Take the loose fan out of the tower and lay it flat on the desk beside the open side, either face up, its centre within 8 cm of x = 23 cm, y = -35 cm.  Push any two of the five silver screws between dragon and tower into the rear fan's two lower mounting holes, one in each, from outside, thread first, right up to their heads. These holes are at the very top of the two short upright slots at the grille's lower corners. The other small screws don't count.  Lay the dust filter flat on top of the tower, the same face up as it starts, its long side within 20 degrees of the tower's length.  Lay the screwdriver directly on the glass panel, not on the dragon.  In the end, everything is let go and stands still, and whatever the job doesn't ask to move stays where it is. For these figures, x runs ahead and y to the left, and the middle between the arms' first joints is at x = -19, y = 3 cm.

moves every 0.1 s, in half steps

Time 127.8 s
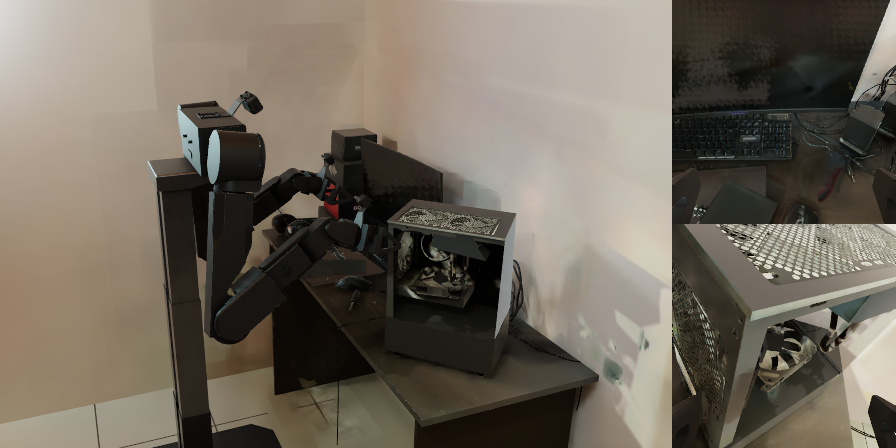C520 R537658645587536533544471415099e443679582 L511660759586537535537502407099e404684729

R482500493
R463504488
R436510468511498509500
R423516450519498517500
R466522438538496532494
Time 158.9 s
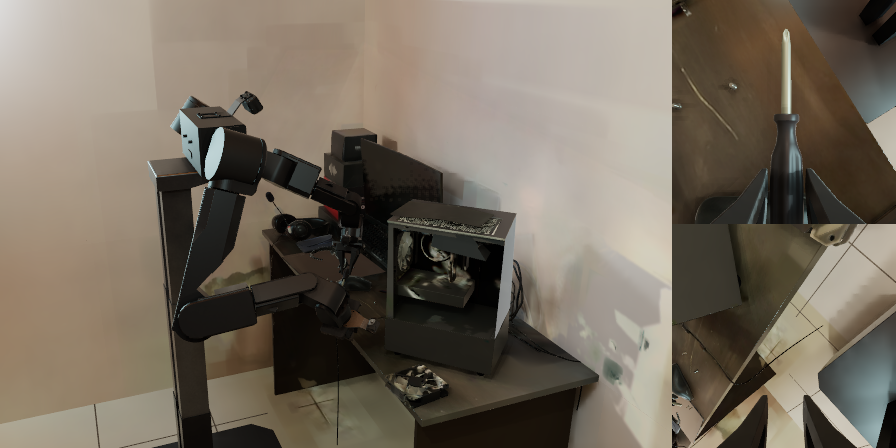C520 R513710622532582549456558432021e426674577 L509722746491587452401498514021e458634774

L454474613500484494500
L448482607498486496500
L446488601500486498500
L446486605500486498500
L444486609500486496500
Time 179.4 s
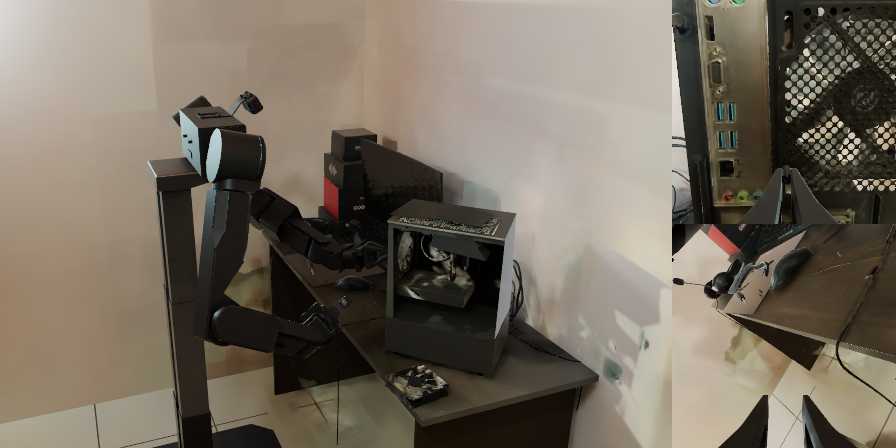C520 R496721670514525596568568473020e443675575 L543679683587475458457501410005e449663753

L513508489498502500496
L510508493
L508508498
L506506496
L504504494
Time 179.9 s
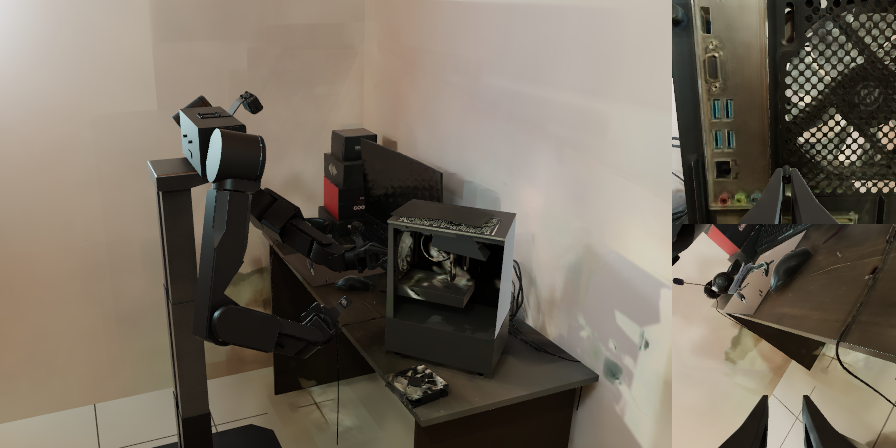C520 R496721670514525596568568473020e443675575 L544680683587474458456500410005e450663752

L504502494
L502502496
hold
hold
hold
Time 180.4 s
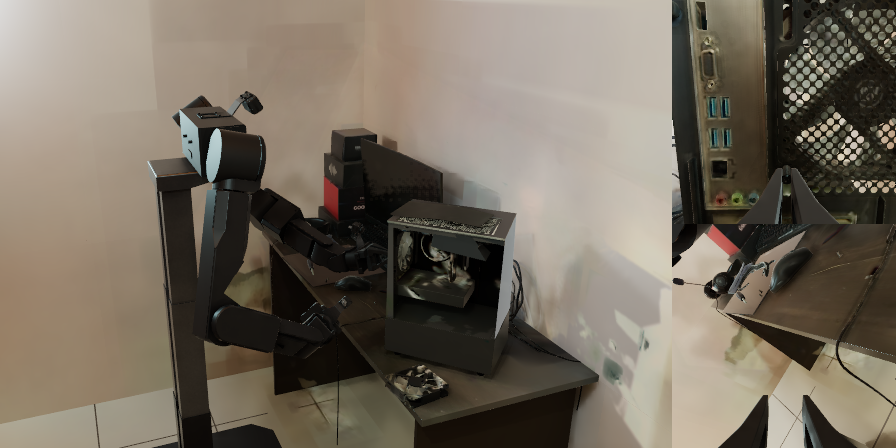C520 R496721670514525596568568473020e443675575 L545680682587474457456500410005e451663751

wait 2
L502502498
L504504498
L508506496
L512510495
L512510497
L510508497
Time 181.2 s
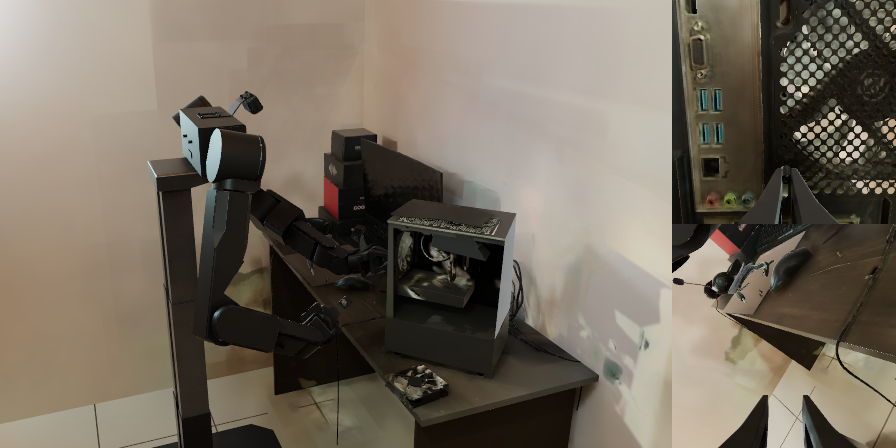C520 R496721670514525596568568473020e443675575 L547682681587474457456500410005e452663749

L506506500
L506506500
L506506498
L504504498
L502506500
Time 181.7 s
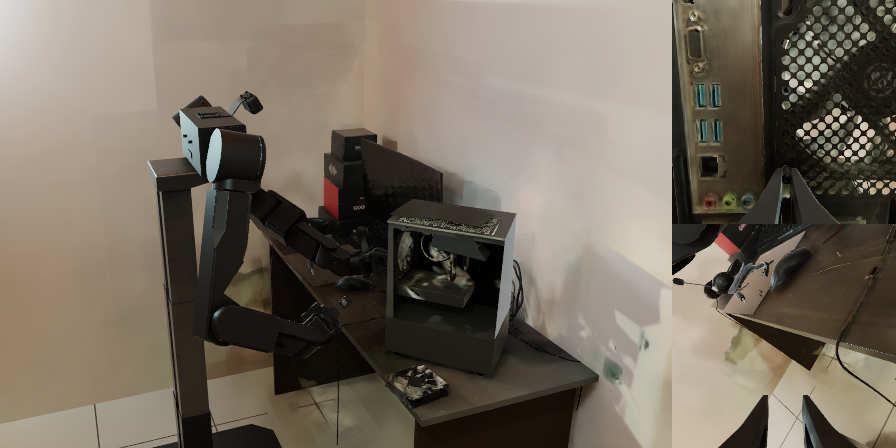C520 R496721670514525596568568473020e443675575 L548682680587474458456500410005e454663748

L500506500
L500506500
L500506500
L500506500
L500506500
L500506500
L500504500
L498504500
L498504500
L500504500
L498504500
L498504500
L498504500
hold
L500502502502500502496
L500502502502500504496
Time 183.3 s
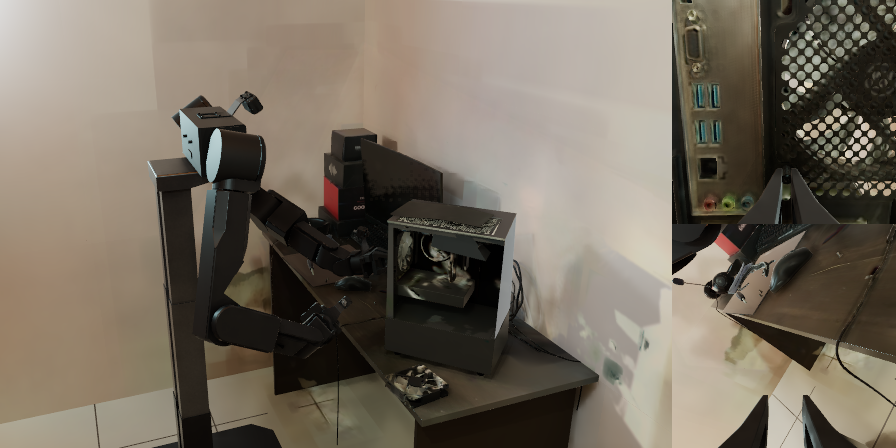C520 R496721670514525596568568473020e443675575 L548682680587474458456500410005e454663748

L500500500505500510496
L500500500507500516496
L500498500507502516496
L500498498507502516496
L500498498509500516496
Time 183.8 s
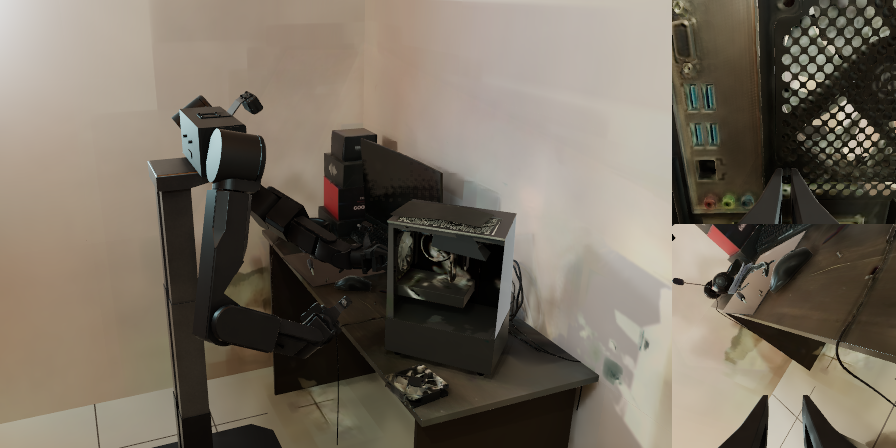C520 R496721670514525596568568473020e443675575 L549682680589488456456500410005e454661751

L500498500509500514496
L500498500505502510496
L500498500502500508496
L500500502502500504514
L500500500500500500509
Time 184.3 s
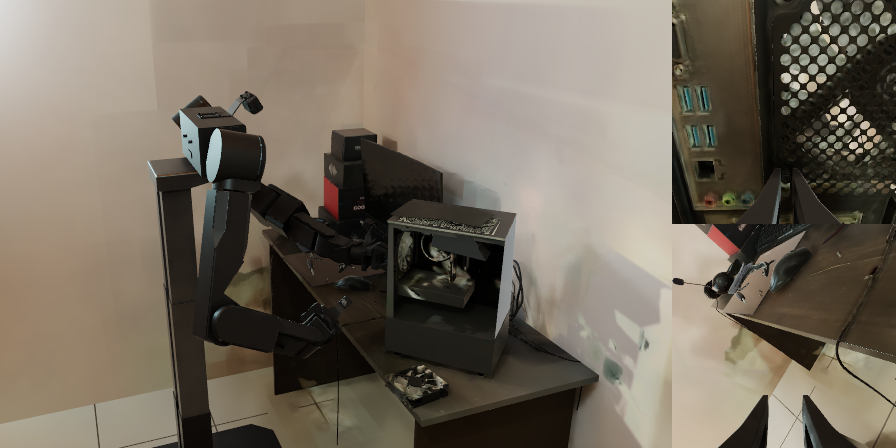C520 R496721670514525596568568473020e443675575 L548683680590497456456500410010e454660753

L502498504500500500507
L502488502
L502484502
L502484500
L502486500
L502488500
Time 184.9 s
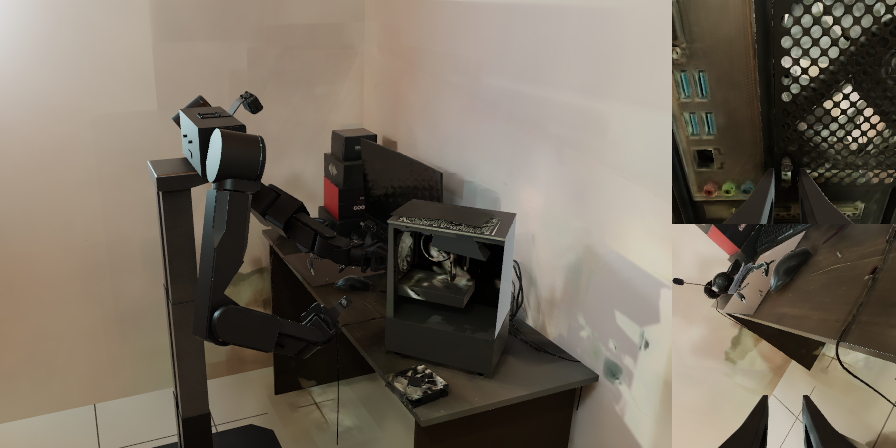C520 R496721670514525596568568473020e443675575 L548684680590498456456500410014e454660753

L500490500
L496494502
L492498504
L488502507
L488506509
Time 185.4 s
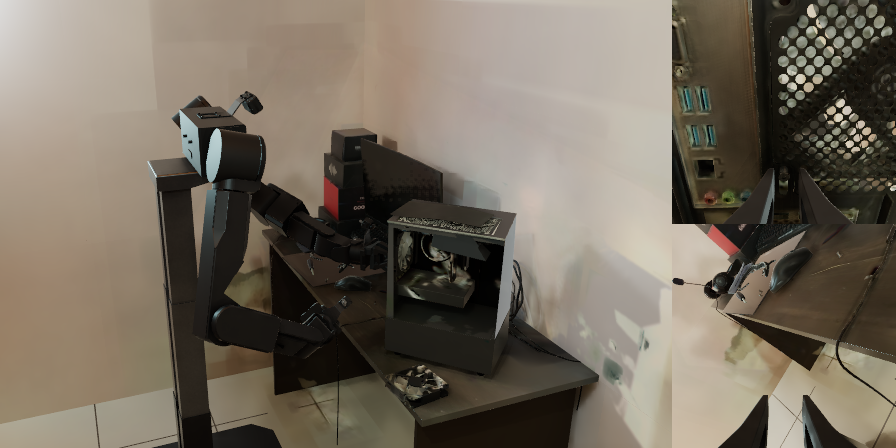C520 R496721670514525596568568473020e443675575 L548682680589496455455500411014e454660754

L488508505
L492506502500500500487
L492508500500498500487
L494510502
L492512498
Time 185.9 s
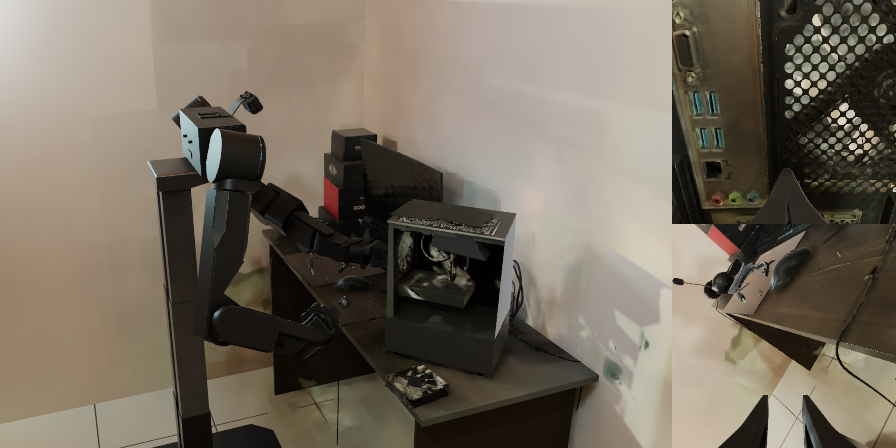C520 R496721670514525596568568473020e443675575 L548681681590496456456500410000e453660754

L492512498
L492512498
L494510500
L496506500
hold
L500502500
L502502500
L506500500
L508500498
L510498495
L512498497
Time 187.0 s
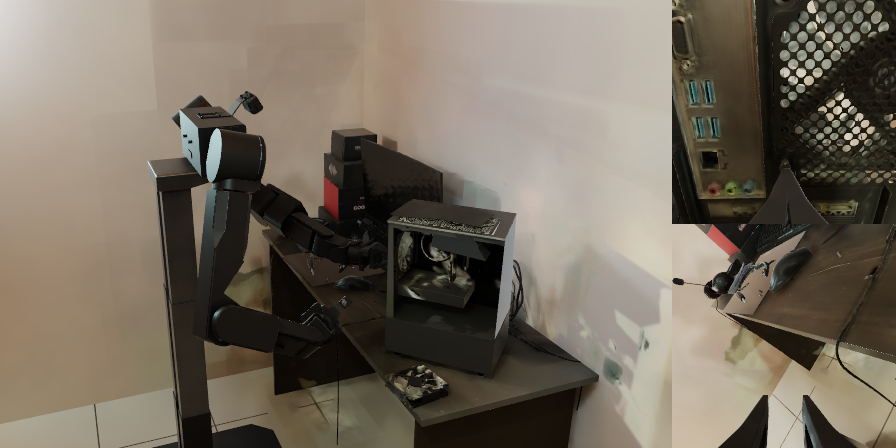C520 R496721670514525596568568473020e443675575 L547683681590496456456500410000e453660754

L514496495
L514494493
L514496493
L514496495
L514494497
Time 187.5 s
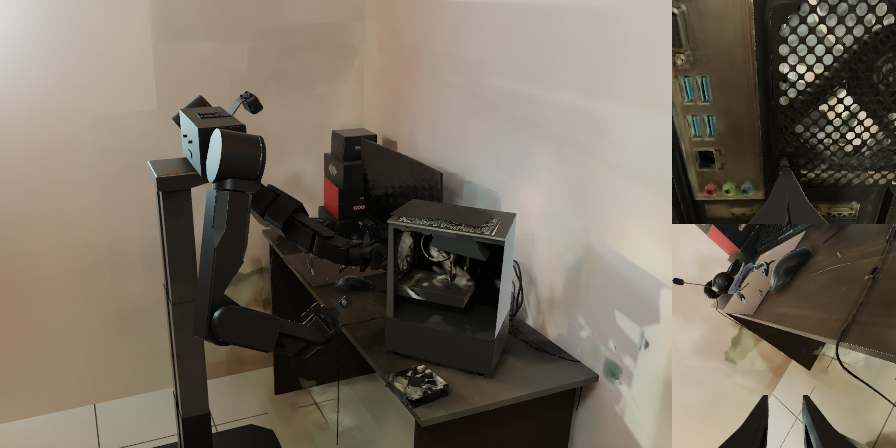C520 R496721670514525596568568473020e443675575 L548683680590497456456500410000e453660753

L512492497
L512492497
L512492497
L512492497
L508492498
L506494500
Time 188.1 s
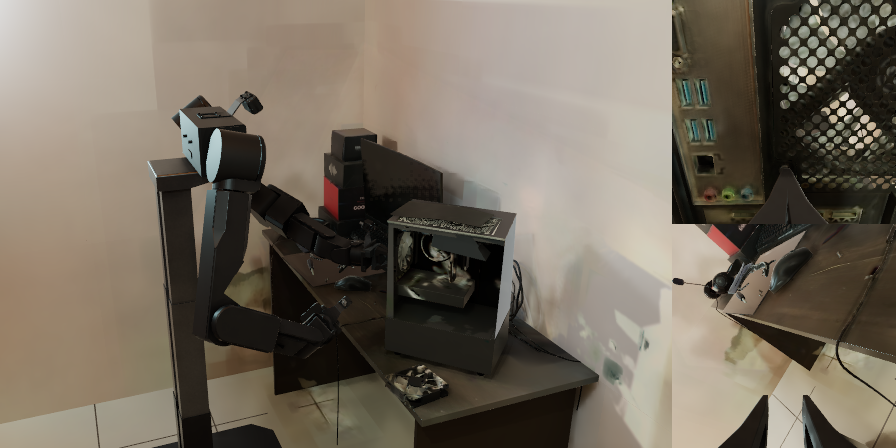C520 R496721670514525596568568473020e443675575 L548683680590497456456500410000e453660754

L506494500
L504494498
L504494498
L504494498
L504494498
L504494498
L504494498
L504494498
L504494498
L490496505
L477496511
L441502527
L412510541
R513500519492500494500 L404532568502506508514
R526498539485498491500 L409540581503510512506
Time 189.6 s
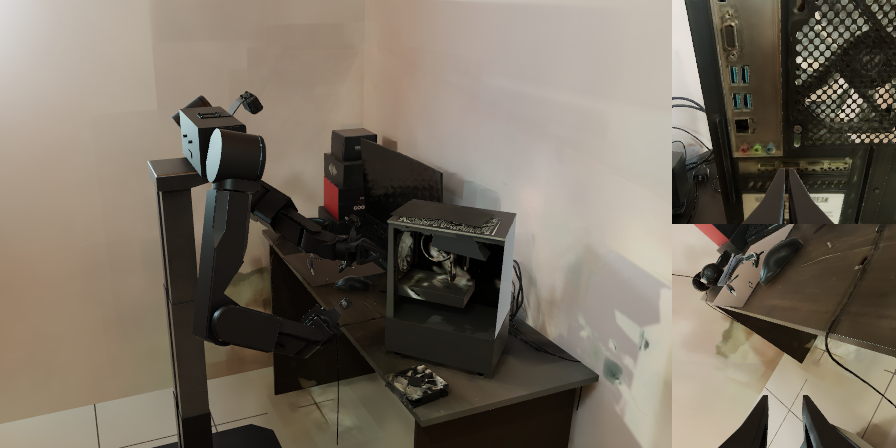C520 R497724670514532594568566468020e445676577 L536683691589497454454501411005e443658764

R551480587479492479500 L434540610507510512506
R577470628470488470500 L447546621509512514500
R581454652472486468500 L460550633513510515505
R575460648470484468500 L470550646515510515505
R570470640466484472500 L468552648515510515506
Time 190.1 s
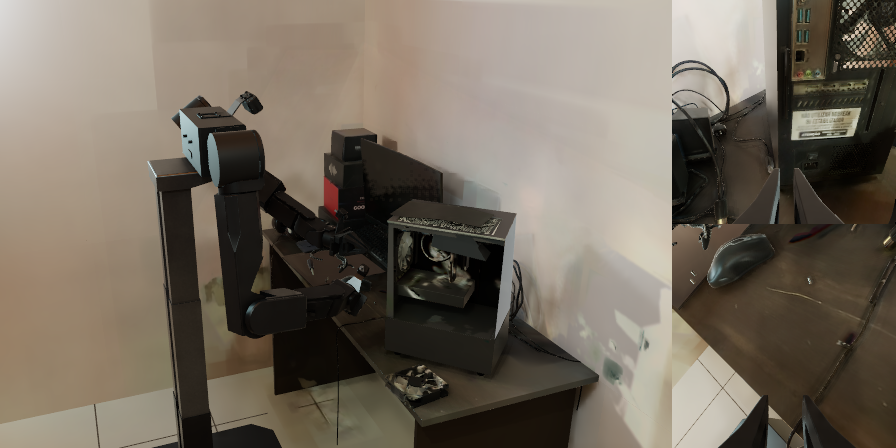C520 R516722695517559579584532457020e461681597 L525691719581508442442500419009e433645782

R572476638464486472500 L467558650515506515505
R570484638464486472500 L464560648515506515506
R564492637465486476500 L465560650515508517500
R547530614475490485500 L469566650517508517506
R529564590486492493500 L471572650517506515505
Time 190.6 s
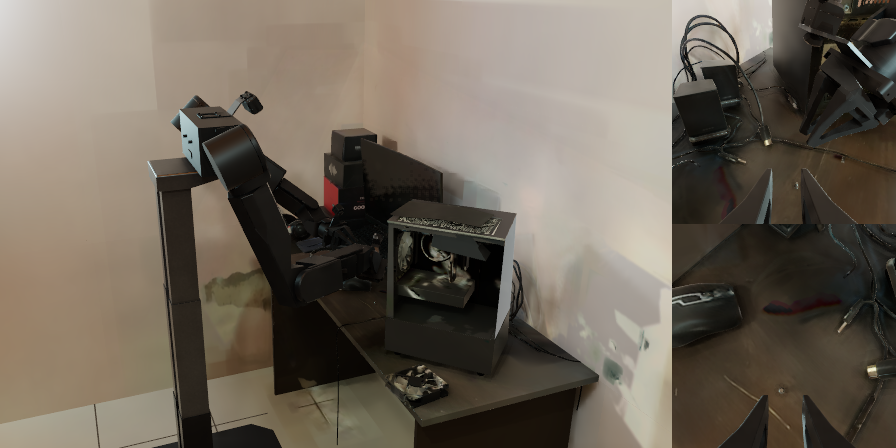C520 R535720726527572564591501460020e484676626 L518701750571521433432500427017e434635787

R506590538486496501500 L486592597513500513500
R488592505488498507500 L504608542509496510500
R490558495494498504500 L503590490502502506500
R496528498 L499572488502500508500
R501498512 L480546507504498508500
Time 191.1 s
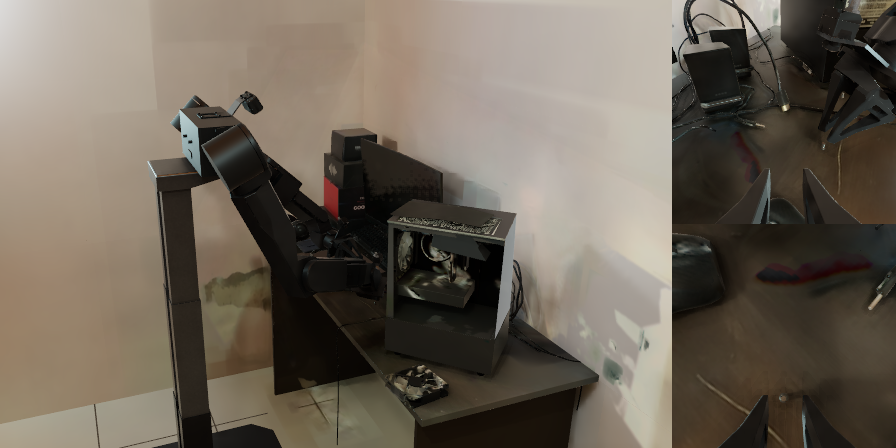C520 R535735727525577559591502459020e487674633 L522716756571524433431501427018e447640778

R503490516 L473536518506496508500
R499492514 L470524508500498506500
R495494514 L472520504
R495494514 L474520503
R495494514 L474520503
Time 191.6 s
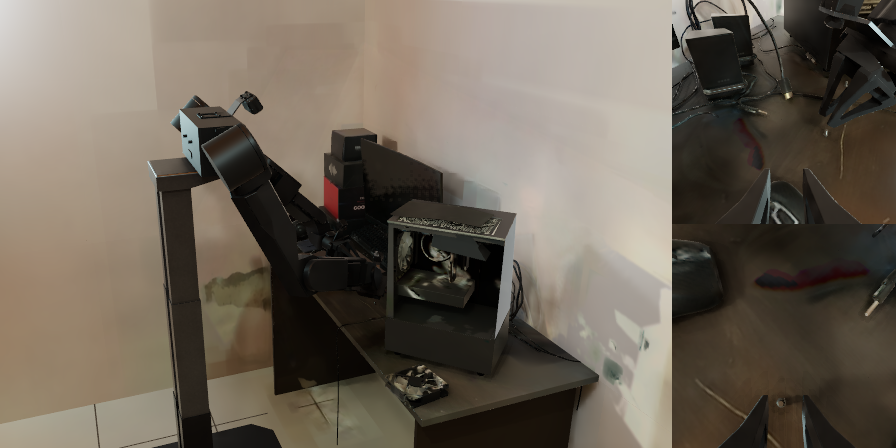C520 R535735727525576559592501460020e488673634 L521718758571526435432501427018e446641778

R497494512 L480514503
R498496506 L490508501
L496502498
hold
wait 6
R500506500
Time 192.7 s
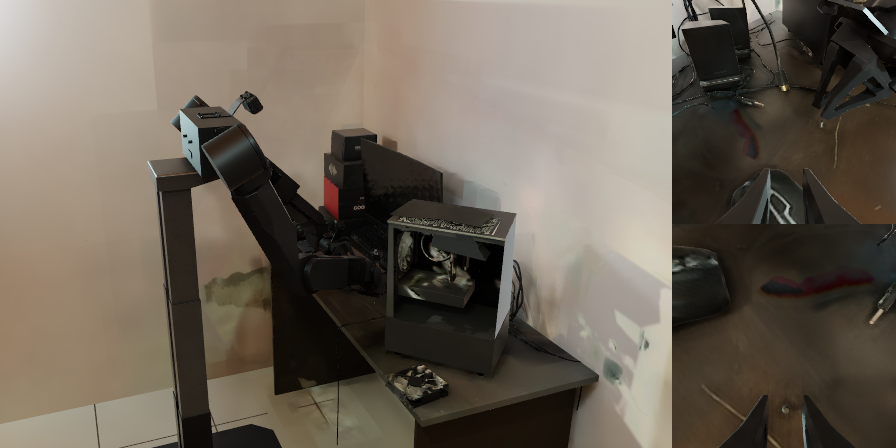C520 R535734729525576560592501461020e488673635 L519720758571527435432500427018e445641778

R500512498
R500522496
R500526498
R500520502
R498512502
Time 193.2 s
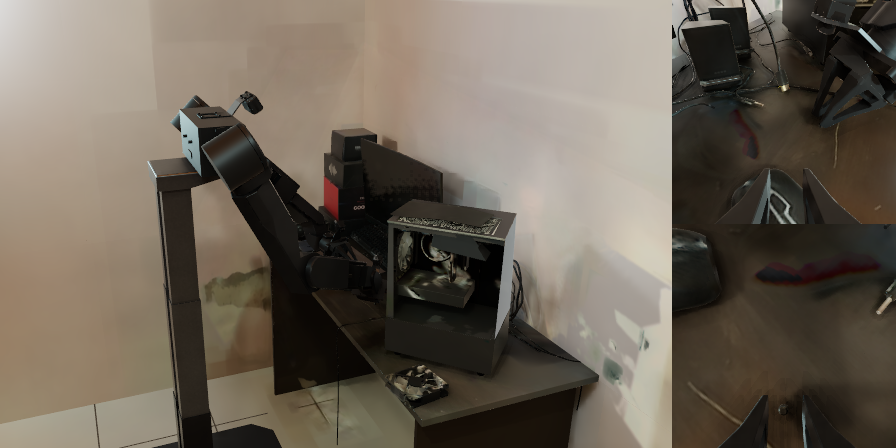C520 R535739728525576560592501461020e489672636 L519720758571527435432500427018e445641778

R498504502
hold
hold
hold
R500500502500500500480
R500500502500500500480
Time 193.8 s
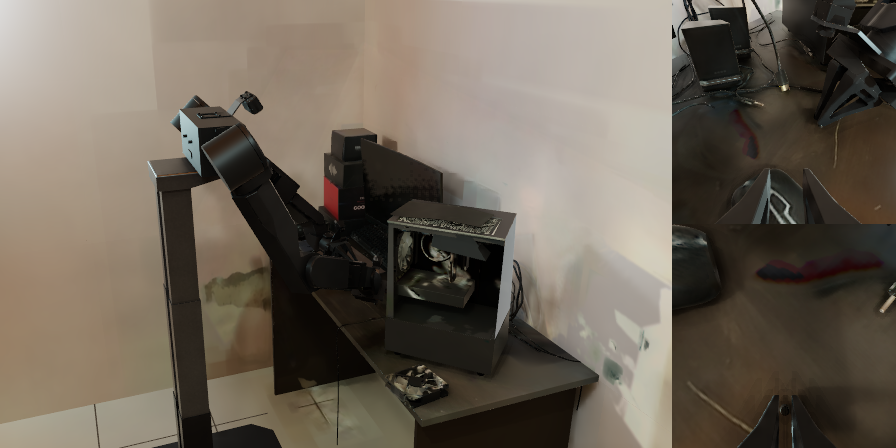C520 R535739728525576560592501461005e489672636 L519720758571527435432500427018e445641778

R500500502500500500493
hold
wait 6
R500488500
R500476498
R490446497517500509498
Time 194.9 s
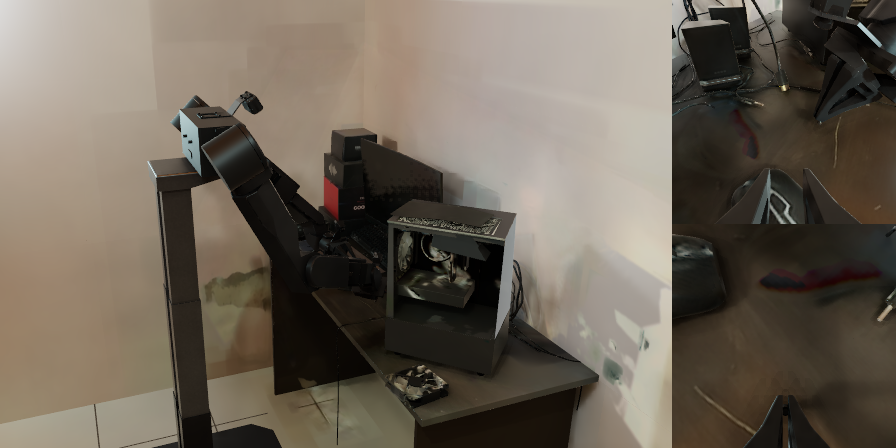C520 R534735730523576561593502462003e488672635 L519720758571527435432500427018e445641778

R479424491533500518498
R468424474554504533498 L494492492501504490500
R458426470569504548498 L485484483501506478500
R458428470571502550498 L466470462500512460500
R458426474571502550498 L453458447499518444500
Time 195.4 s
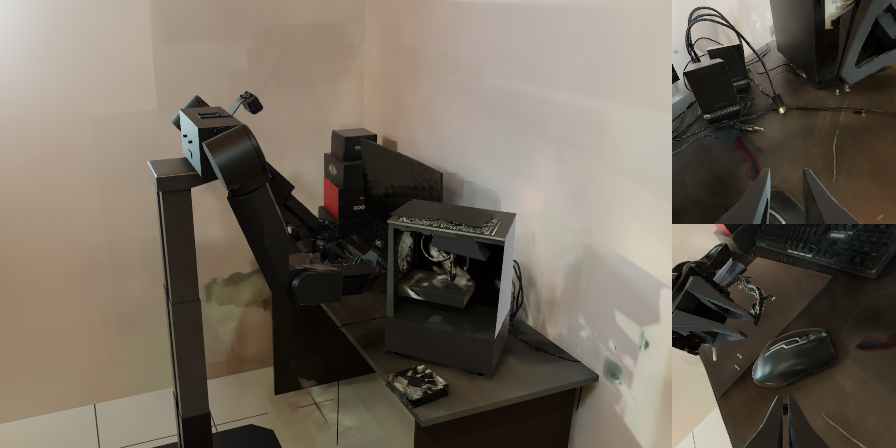C520 R522710731498532595583553483003e481678624 L515715754572512431430519431018e441642780

R458434474569502550498 L450450435496520438500
R455446477567502552498 L454448435496518434500
R461476482547502543498 L466446432497516440500
R467490492530502530498 L474452433499514446500
R485498491515502517498e492502494 L504456438496510466500
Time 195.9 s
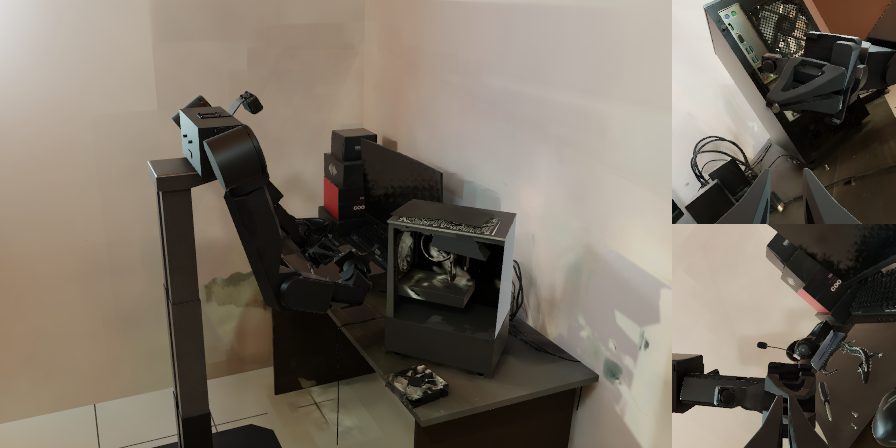C520 R514695729494483598561577517003e475680625 L504703740557478421440554441018e434647779

R497514488500502508498e503500486 L533470442495504490500
R495516488 L535474450496502494500
R503514486 L528476464498502494500
R503510486 L521482485
R501510486 L518484493
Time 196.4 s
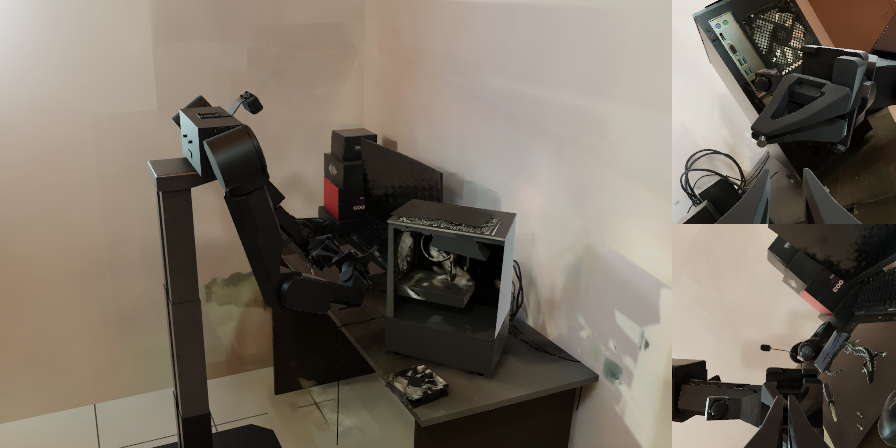C520 R513695728494483598560578517003e475680624 L507702732556476421440554441018e435649778

R501506490 L518484495
R500506494e505498490 L518484495
R496504496e504498492 L518484495
R496506498 L518484495
R500500498 L514488497
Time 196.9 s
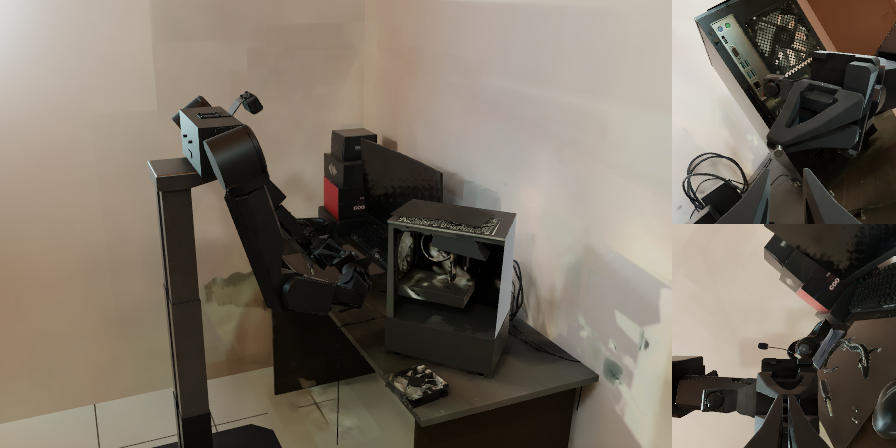C520 R513697727495484599559579516003e476680623 L509700731556475421441555441018e436648778

L506494498
hold
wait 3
L502496500
L504492500
L508490492
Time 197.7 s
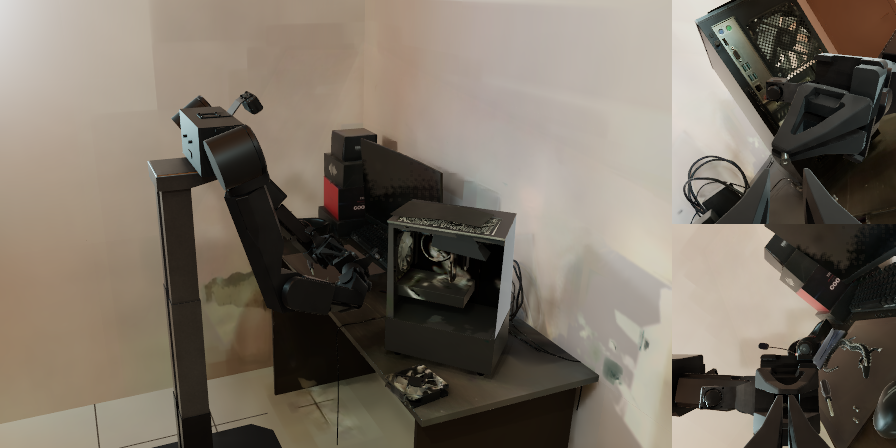C520 R513697727495484599559579516003e476680623 L510699730556475421441555441018e436648778

L509492487
L507494488
L507496488
L504496492
L502498496
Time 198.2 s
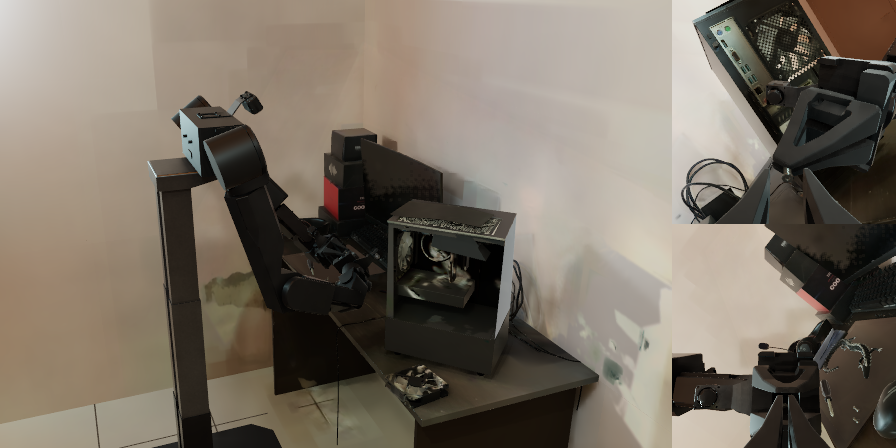C520 R513697727495484599559579516003e476680623 L511698728555474421441555441018e437648778

hold
hold
hold
L500500500500500500482
L500500500500500500482
L500500500500500500494
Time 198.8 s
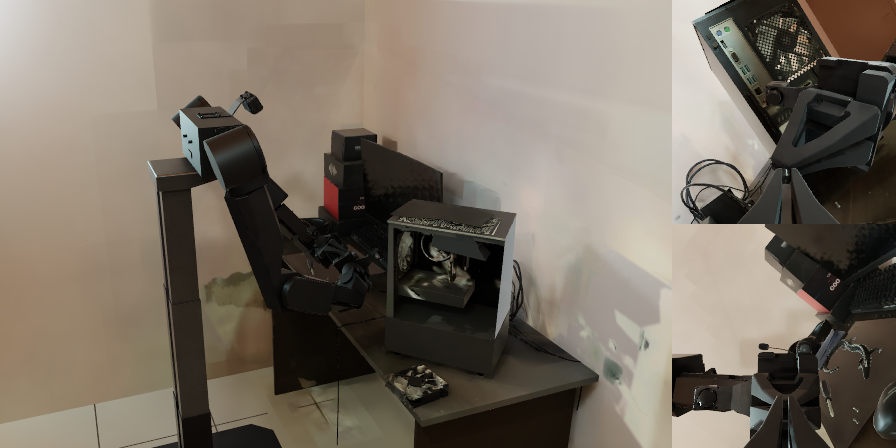C520 R513696727495484599559579516003e476680623 L511698728555474421441555441005e437648778

hold
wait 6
R500500500500500500518
R500500500500500500518
R500500500500500500513
hold
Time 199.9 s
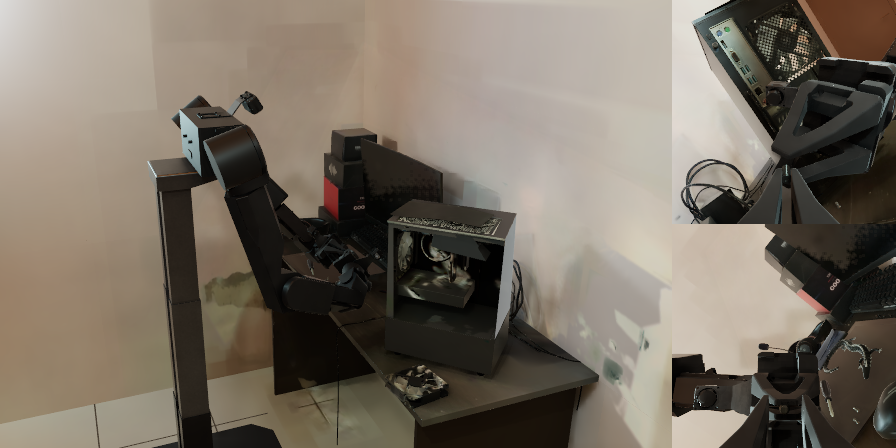C520 R513696727495484599559579516019e476680621 L511698728555474421441555441005e437648778

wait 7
R503504478
R503506456
R495522410492504496500 L503496482496498504496
R487530381486508495500 L506490464492494506496
R476532363484510493500 L505472418483492511496
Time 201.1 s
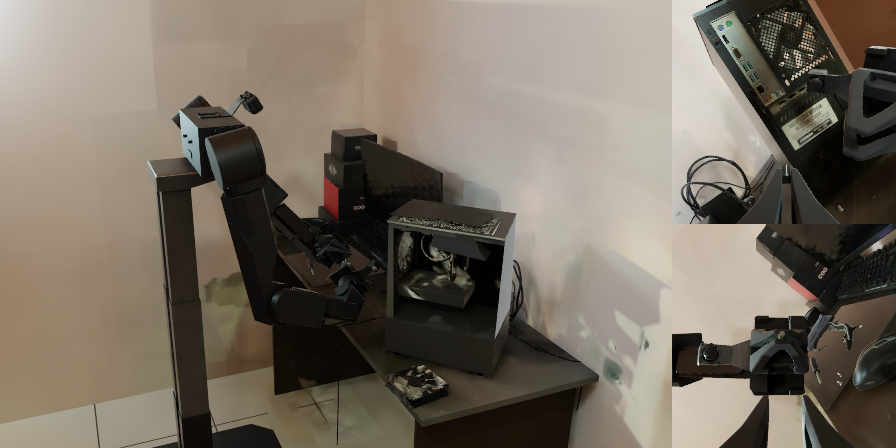C520 R510703709497491600560579509019e469681607 L514696725560476424442553438005e437649777

R480526365483510491500 L505462385475488517496
R483516371485508491500 L494458356469490518496
R481520373483508491500 L495456350467490516496
R480528369481510491500 L500452354467490516496
R478530369481510491500 L502452360471490518496
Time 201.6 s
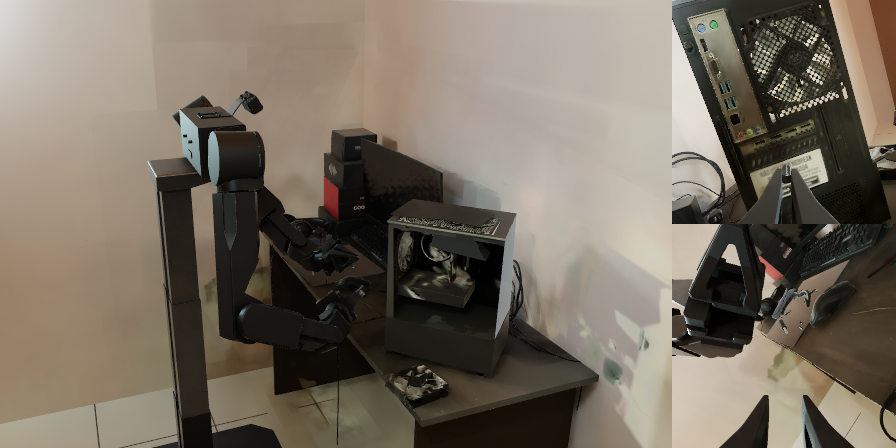C520 R503711676504507600564576492019e455677580 L519687694575473439446529421005e436658768

R478530369481508491500 L502454364471488518496
R480530369479508491500 L502454366469488518496
R482532369480510493500 L504458368469488518496
R480530369482510493500 L509460373471488516496
R486526401484508495500 L523478413481494511496
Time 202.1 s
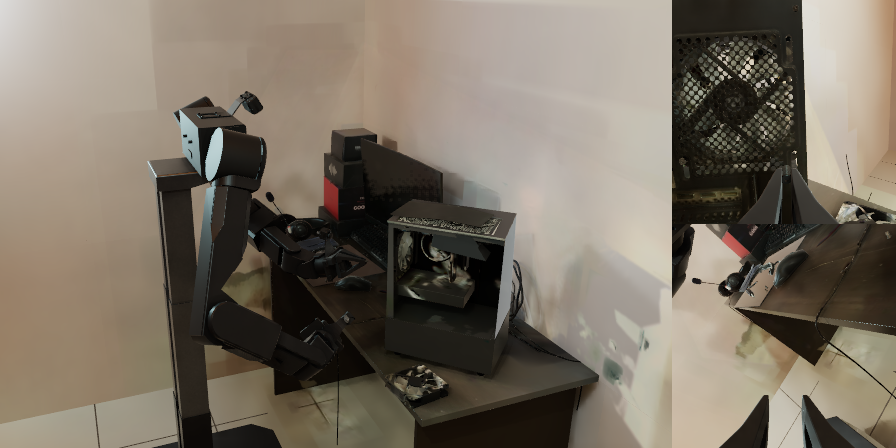C520 R496719644512522597567570476019e444667562 L523677663585473455454503411005e440671747

R496520430488506497500 L533496450490498507496
R504508468496502496500 L538518492500496504496
R507504486 L536524504504496504496
R508504492 L528514502
R508504494 L520508495
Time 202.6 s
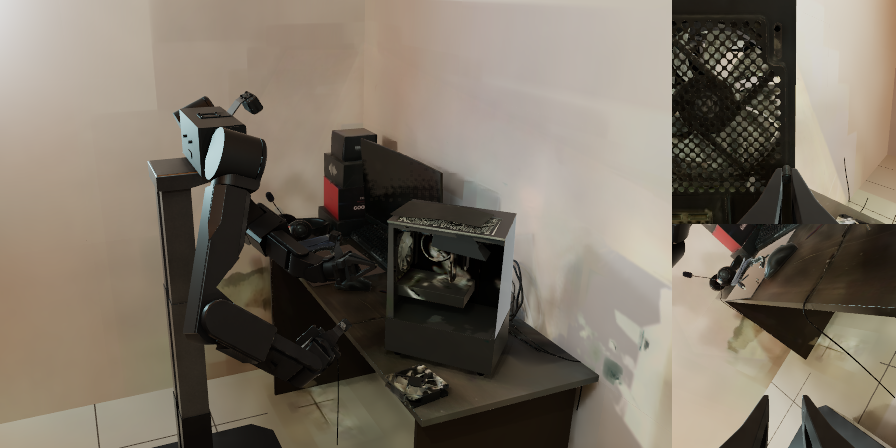C520 R495721639513524596568569474019e442664559 L529678659586474457455500411005e445672740

R508504494 L514508497
R510504493 L512508501
R508500496 L508506504
R506500500 L506504502
R504498500 L504504500
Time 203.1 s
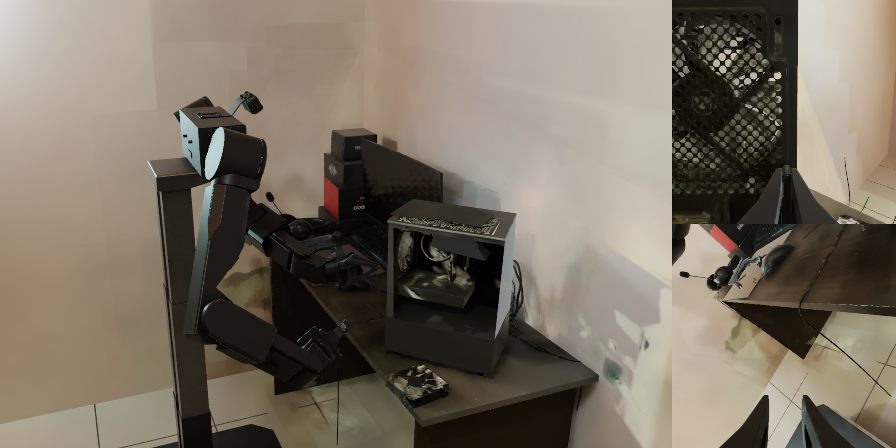C520 R495721638513525596568568473019e442664559 L530679659586474457455500410005e446672739

L504502500
L504502500
L502502502
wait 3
L504502500
L506504498
L510506497
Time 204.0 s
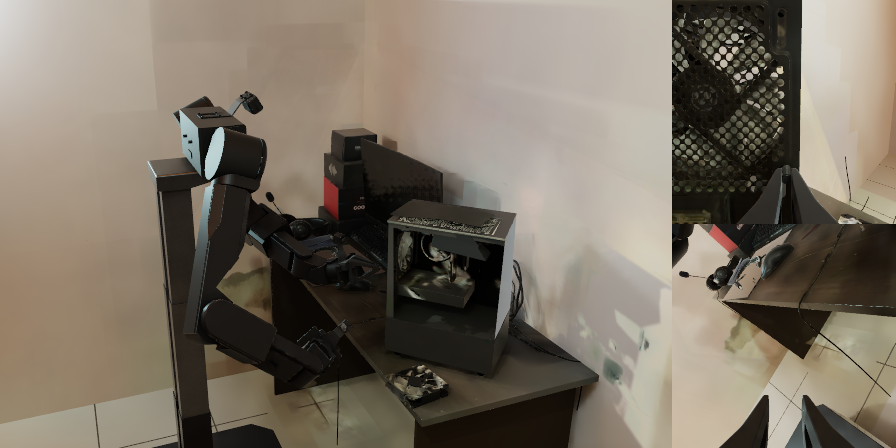C520 R496721638513525596568568473019e442664559 L532679658587475457456500410005e446672739

L512508495
L516510497
L516510497
L514508497
L512508497
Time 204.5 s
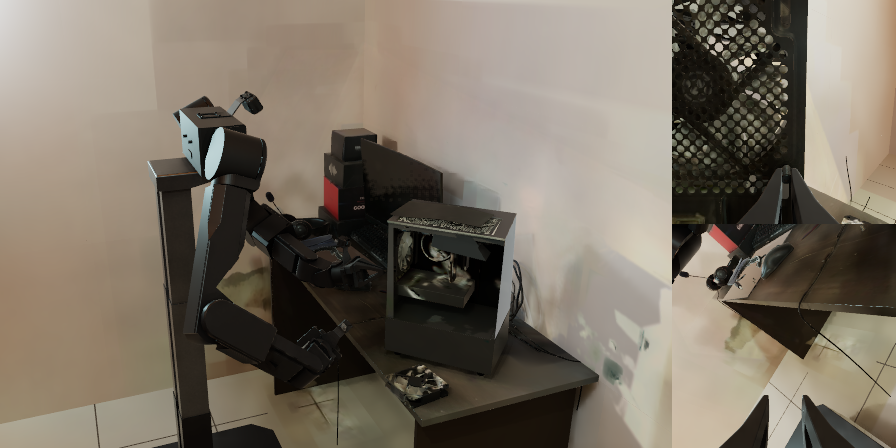C520 R496721638513525596568568473019e442664559 L535681658587475457456500410005e449671736

L510506495
L508506498
L504504498
L504504498
L504504498
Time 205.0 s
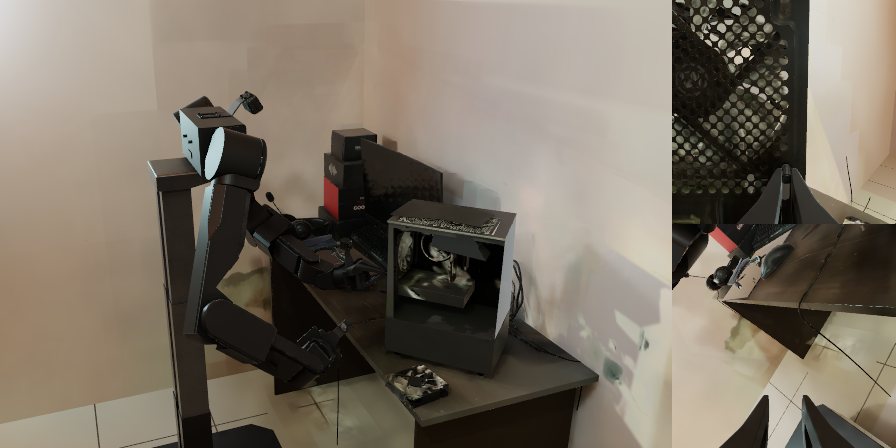C520 R496721638513525596568568473019e442664559 L536682657587474457456500410005e450671735

L502504500
L500504500
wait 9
L500502500500500502496
L502502500502500504496
L502502500505500510496
L502500500507502516496
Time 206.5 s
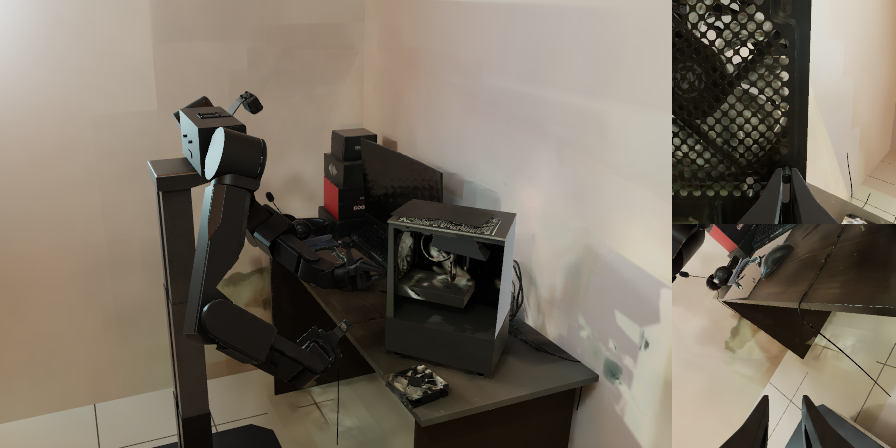C520 R496721638513525596568568473019e442664559 L537682656588479457456499410005e450671735

L502498502509502516496
L500498502509500514496
L500498500509500514496
L500496500509502514496
L500496500507502510496
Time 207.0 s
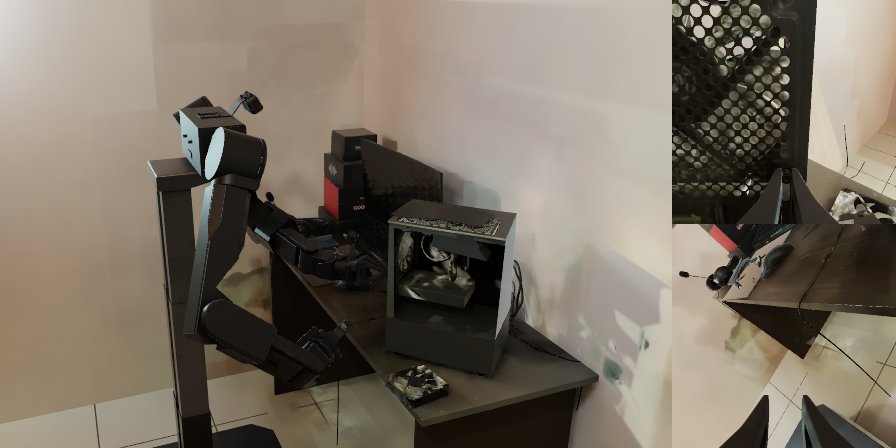C520 R496721638513525596568568473019e442664559 L537682656589494456455500410005e451669738

L500496500504502506496
L500498500502500504514
L500496502500500502509
L500498502500500500507
L500494502
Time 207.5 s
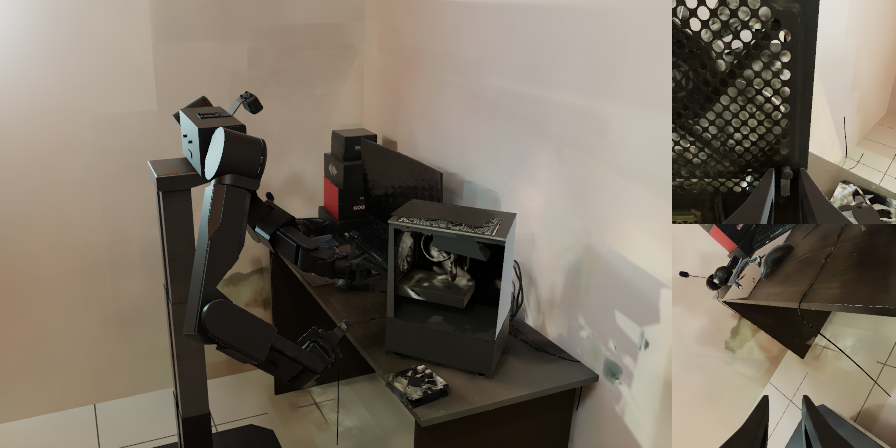C520 R496721638513525596568568473019e442664559 L537683656590497456456499410014e452669739

L500494502
L500494500
L500494500
L500494500
L498496502
L496496502
L492498504
L486500503
L484504503
L484504499
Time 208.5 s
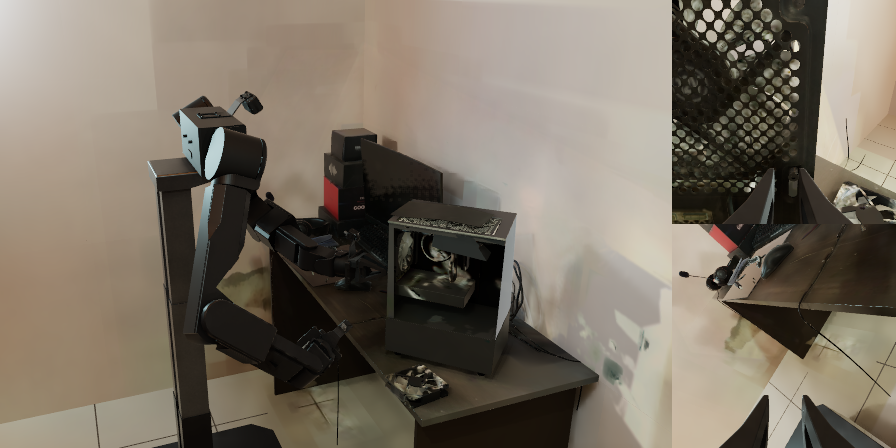C520 R496721638513525596568568473019e442664559 L537682658590496456456500410014e451669740

L488506497500502500487
L490504495500502500487
L490508495
L490508495
L490508497
L492506496
L494504498
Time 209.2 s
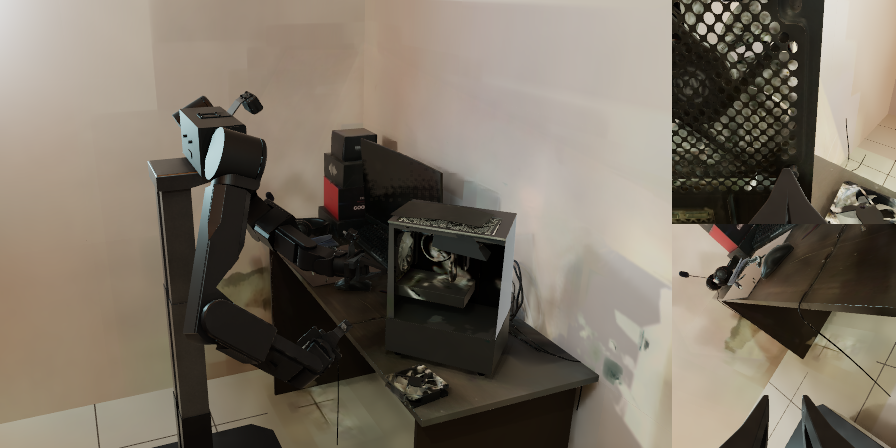C520 R496721638513525596568568473019e442664559 L536682658590496456456501410000e451669740

L494504496
L496502498
L500502498
L504502498
L506500498
L508500498
L510498497
L514498497
L516498497
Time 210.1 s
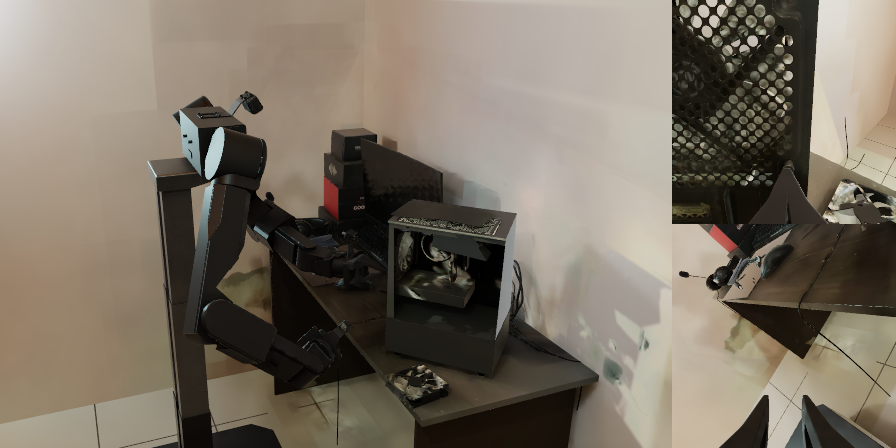C520 R496721638513525596568568473019e442664559 L536682657589497455455500410000e451669740

L516496495
L516496495
L514494497
L514494499
L514494499
L514494499
